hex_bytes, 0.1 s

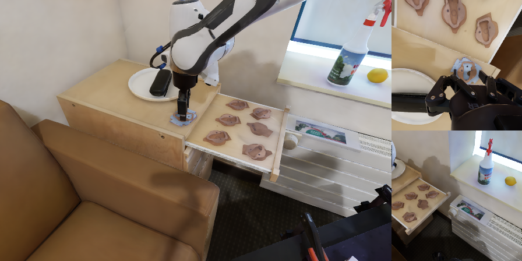R -15 474 605, 1 100 -2, -9 -2 -100, 71. Camera 492, 3 68 73, 100 -5 0

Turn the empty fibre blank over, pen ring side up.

9007EC7EC7FA7FF8630A7
